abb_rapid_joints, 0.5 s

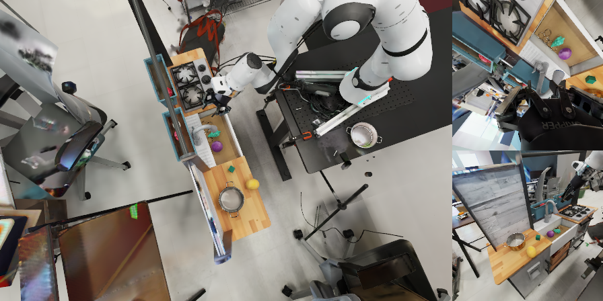R joints -22 49 2 -110 -51 199 -10, 692 -100 216, 59 9 -80, -57 75 -34, 52. Camera 733 306 1244, -6 -19 -98, -96 29 0
MoveAbsJ [-21.9,48.5,2.2,-110.4,-51.5,199.4,-9.7], vmax, fine, tool0;
g_MoveTo 52.4;

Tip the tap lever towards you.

MoveAbsJ [-28.3,63.0,5.8,-92.2,-68.6,203.7,-21.6], vmax, fine, tool0;
g_MoveTo 41.4;
